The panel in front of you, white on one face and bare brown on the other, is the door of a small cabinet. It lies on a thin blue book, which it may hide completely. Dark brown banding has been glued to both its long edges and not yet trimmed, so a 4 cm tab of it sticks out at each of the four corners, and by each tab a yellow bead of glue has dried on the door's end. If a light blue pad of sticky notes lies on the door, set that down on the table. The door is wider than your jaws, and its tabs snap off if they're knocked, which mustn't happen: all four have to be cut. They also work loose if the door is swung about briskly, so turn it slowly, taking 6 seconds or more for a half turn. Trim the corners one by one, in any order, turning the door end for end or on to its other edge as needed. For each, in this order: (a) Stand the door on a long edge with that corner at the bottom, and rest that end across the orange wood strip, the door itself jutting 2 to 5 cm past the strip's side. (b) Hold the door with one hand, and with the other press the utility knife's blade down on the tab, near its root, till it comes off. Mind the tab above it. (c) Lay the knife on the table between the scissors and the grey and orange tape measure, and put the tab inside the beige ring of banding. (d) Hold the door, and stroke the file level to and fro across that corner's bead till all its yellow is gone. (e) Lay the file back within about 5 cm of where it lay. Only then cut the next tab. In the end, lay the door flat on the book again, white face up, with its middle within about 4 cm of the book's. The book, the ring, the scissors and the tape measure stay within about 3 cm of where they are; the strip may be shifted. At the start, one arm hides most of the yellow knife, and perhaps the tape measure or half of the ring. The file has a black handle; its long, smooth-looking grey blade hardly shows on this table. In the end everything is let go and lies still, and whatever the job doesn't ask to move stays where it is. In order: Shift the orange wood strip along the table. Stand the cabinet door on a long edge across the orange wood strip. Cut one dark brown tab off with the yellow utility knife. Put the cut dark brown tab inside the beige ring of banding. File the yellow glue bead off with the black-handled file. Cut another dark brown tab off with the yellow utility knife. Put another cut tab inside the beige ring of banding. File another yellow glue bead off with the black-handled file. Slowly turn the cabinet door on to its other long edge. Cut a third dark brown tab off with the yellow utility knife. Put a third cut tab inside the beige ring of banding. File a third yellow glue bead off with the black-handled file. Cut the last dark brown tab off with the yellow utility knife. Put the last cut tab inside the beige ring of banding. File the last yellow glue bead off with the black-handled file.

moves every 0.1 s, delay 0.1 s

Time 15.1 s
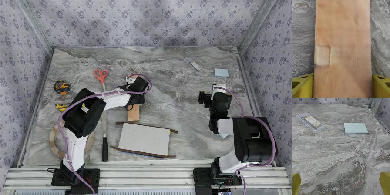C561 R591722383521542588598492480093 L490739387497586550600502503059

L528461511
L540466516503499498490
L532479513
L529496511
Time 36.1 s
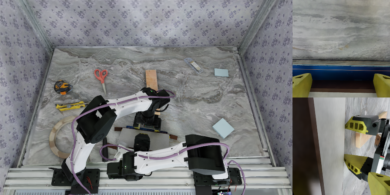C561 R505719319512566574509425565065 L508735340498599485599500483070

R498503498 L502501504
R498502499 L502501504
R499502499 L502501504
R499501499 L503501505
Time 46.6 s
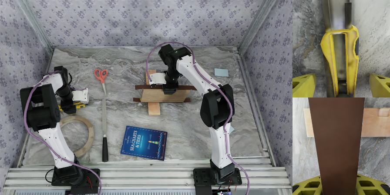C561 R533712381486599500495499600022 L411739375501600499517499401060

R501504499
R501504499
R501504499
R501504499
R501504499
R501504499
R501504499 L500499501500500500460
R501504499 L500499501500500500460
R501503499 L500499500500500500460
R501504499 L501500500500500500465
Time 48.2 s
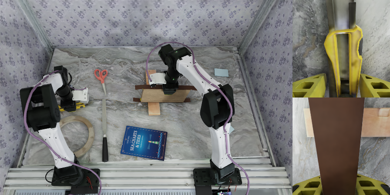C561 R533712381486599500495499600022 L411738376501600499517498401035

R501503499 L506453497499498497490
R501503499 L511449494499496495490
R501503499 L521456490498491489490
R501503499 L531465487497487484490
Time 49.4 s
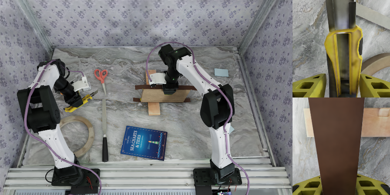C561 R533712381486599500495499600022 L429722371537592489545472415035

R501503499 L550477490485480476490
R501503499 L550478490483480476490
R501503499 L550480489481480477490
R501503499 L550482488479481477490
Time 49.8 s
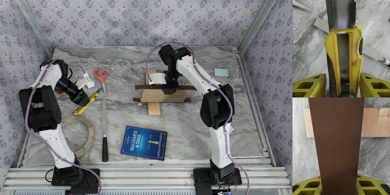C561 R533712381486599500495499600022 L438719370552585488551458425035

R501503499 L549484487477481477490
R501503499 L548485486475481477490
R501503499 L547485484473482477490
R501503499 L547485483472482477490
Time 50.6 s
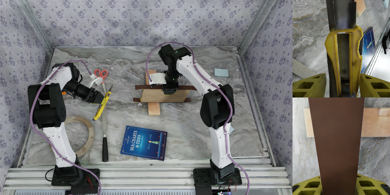C561 R533712381486599500495499600022 L460714365579558480550421465035

R501503499 L543482488469484480490
R501503499 L542483489469484480490
R501503499 L540486491469485480490
R501503499 L539489492470485481490
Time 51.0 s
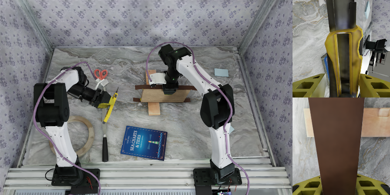C561 R533712381486599500495499600022 L469712362587545478543411488035

R501503499 L538491496474486482490
R501503499 L537492498477488484490
R501503499 L534492502484490486490
R501503499 L532492504489492488490
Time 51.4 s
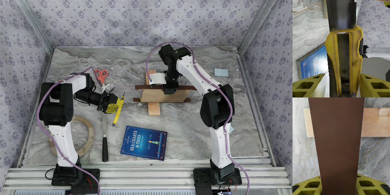C561 R533712381486599500495499600022 L478713359592531478535407513035

R501503499 L529493504493494490490
R501503499 L528489505497495491490
R501503499 L527484506500497491490
R501503499 L525480506501497491490
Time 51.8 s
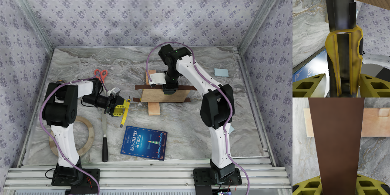C561 R533712381486599500495499600022 L485719359594529479533409523035

R501503499 L521479505502498490490
R501503499 L518479502502499490490
R501503499 L517478501502500490490
R501503499 L517477500502501490490
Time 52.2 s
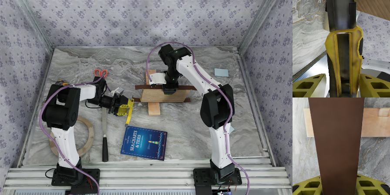C561 R533712381486599500495499600022 L489720361594529482533409525035

R501503499 L516476497502502490490
R501503499 L516476496503502490490
R501503499 L517477494503503490490
R501503499 L516477492503504490490
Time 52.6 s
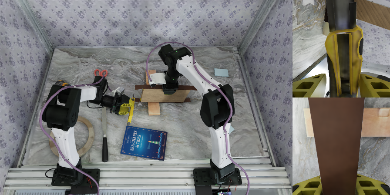C561 R533712381486599500495499600022 L490721363594529485532409527035

R501503499 L515476492503505490490
R501503499 L514476491504505490490
R501503499 L513476491504505490490
R501503499 L513477491504505490490
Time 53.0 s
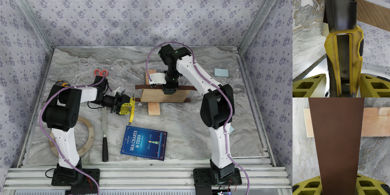C561 R533712381486599500495499600022 L491721363595529485532409528035

R501503499 L512476491504505490490
R501503499 L511477491503505491490
R501503499 L508480493502504492490
R501503499 L503489494499502494490
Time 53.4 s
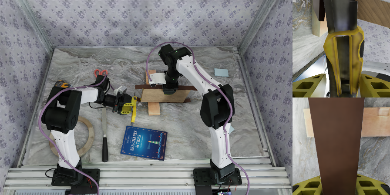C561 R533712381486599500496499600022 L494717361595525483529407522035

R501503499 L497497499498500497490
R501503499 L495500503
R501503499 L496501504
R501503499 L496502504
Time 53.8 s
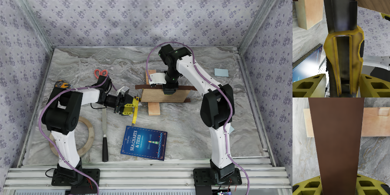C561 R533712381486599500496499600022 L496714359596520480525406523035

R501503499 L496502504
R501503499 L497502504
R501503499 L498502503
R501503499 L500502502
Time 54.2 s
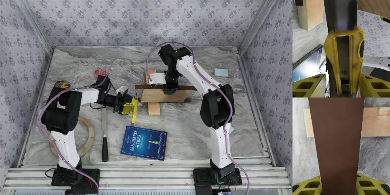C561 R533712381486599500496499600022 L495714360596520481524406523035

R501503499 L500501502
R501503499 L500502502
R501503499 L500502501
R501503499 L500503500
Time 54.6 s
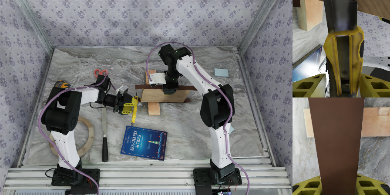C561 R533712381486599500496499600022 L495714360596520481524406522035

R501503499 L500503500
R501503499 L500503500
R501503499 L500503500
R501503499 L500503500
R501503499 L501504500
R501503499 L502505500
R501503499 L504508500
R501503499 L506511499499501500490
R501503499 L507515498
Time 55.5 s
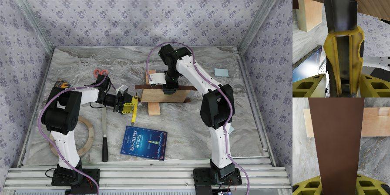C561 R533712381486599500496499600022 L495714361596520481524405522035

R501503499 L507518497498502500490
R501503499 L507517496
R501503499 L507516494
R501503499 L506513494499502501490
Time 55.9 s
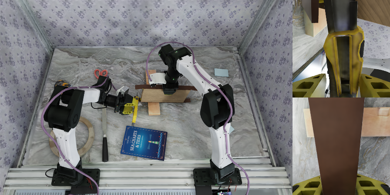C561 R533712381486599500496499600022 L495718362596520481524406523035

R501503499 L505512494
R501503499 L504513493497501502490
R501503499 L503513493496501503490
R501503499 L503513492496501504490
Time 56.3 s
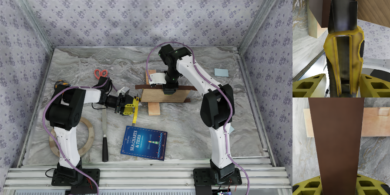C561 R533712381486599500496499600022 L496720362596520481525406523035

R501503499 L502514492495501504490
R501503499 L502514492495500504490
R501503499 L502514491494500504490
R501503499 L502513491495500505490
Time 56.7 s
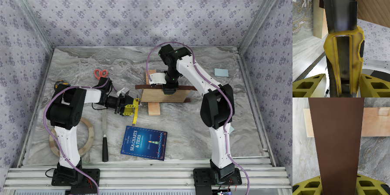C561 R533712381486599500496499600022 L496721362596522481526407524035

R501503499 L502514490493500505490
R501503499 L502513489493500504490
R501503499 L502512489493501504490
R501503499 L502512489494501503490
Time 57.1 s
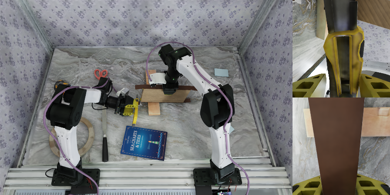C561 R533712381486599500496499600022 L495722362595524481528407525035

R501503499 L502511490494501503490
R501503499 L503510491495501502490
R501503499 L503509491496501502490
R501503499 L502508491496501502490
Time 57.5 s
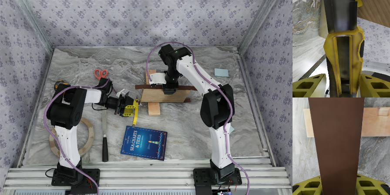C561 R533712381486599500496499600022 L496723361595524480529408527035

R501503499 L501506494497500502490
R501503499 L500503497
R501503499
R501503499
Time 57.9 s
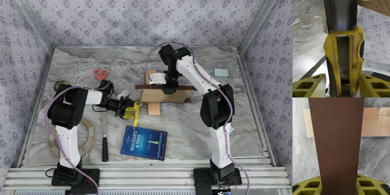C561 R533712381486599500496499600022 L496725359594525479531410530035

R501503499
R501503499 L501498501
R501503499 L501498501
R501503499 L500498501
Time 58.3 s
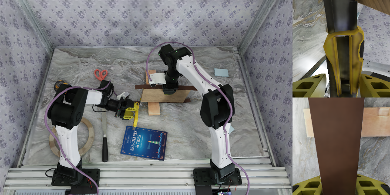C561 R533712381486599500496499600022 L496725359594526479531410531035

R501503499 L500498501
R501503499
R501503499
R501503499
R501503499 L497496503
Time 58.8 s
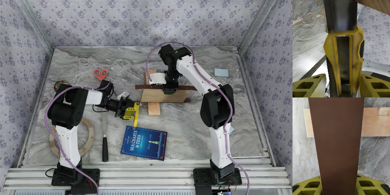C561 R533712381486599500496499600022 L496725359594526479531410531035

R501503499 L495494505501498499490
R501503499 L487487511501496499490
R501503499 L481480516501494500490
R501503499 L475476525503491503490
R501503499 L473471533506491505490
R501503499 L474472539510492511490
R501503499 L475478541511494516490
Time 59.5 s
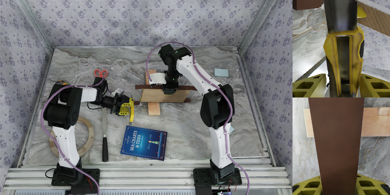C561 R533712381486599500496499600022 L489721367595530489532411533035

R501503499 L473485540510495521490
R501503499 L470490537509495524490
R501503499 L465496535508496526490
R501503499 L461501532506497527490
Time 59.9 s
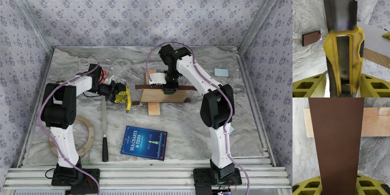C561 R533712381486599500496499600022 L484717379589546497546415525035

R501503499 L457505530505498528490
R501503499 L454510527503498529490
R501503499 L451515522501499530490
R501503499 L448515519500499530490
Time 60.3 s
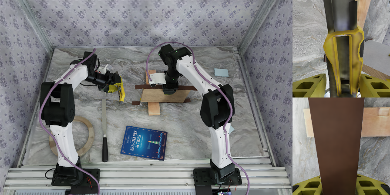C561 R533712381486599500496499600022 L474716391574567506565426519035

R501503499 L459512511499500522490
R501503499 L457511509498501522490
R501503499 L453512509498502524490
R501503499 L460510509499502520490
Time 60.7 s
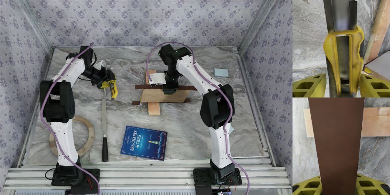C561 R533712381486599500496499600022 L464718397558581508579441518035

R501503499 L455509508499502522490
R501503499 L450510506497502524490
R501503499 L457508506497502520490
R501503499 L452509504497503522490
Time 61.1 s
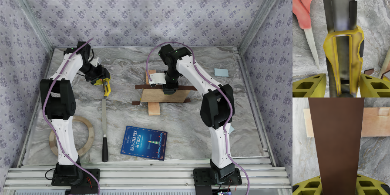C561 R533712381486599500496499600022 L453720402541591510589458516035

R501503499 L447511501496503524490
R501503499 L454509500496503521490
R501503499 L449510500495503522490
R501503499 L445510498494504524490
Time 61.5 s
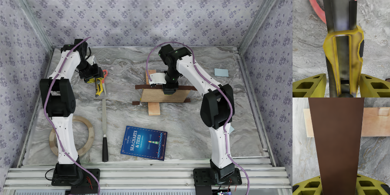C561 R533712381486599500496499600022 L443722404525596509595474514035

R501503499 L453508498495503521490
R501503499 L455513495493503520490
R501503499 L457516494492503519490
R501503499 L463524496491503515490
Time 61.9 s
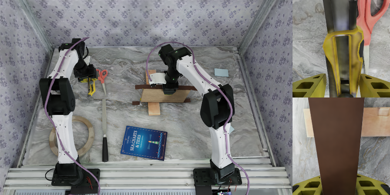C561 R533712381486599500496499600022 L434725405511599506599489512035

R501503499 L469527495490502512490
R501503499 L476523493491502509490
R501503499 L481518493492502507490
R501503499 L483513494494502506490
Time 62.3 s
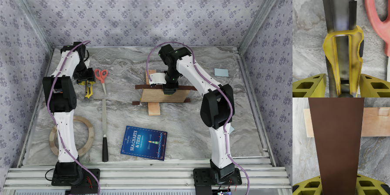C561 R533712381486599500496499600022 L430733405505600500599495511035

R501503499 L484512495494501505490
R501503499 L484512495494501505490
R501503499 L484512495494501505490
R501503499 L484511494494501505490
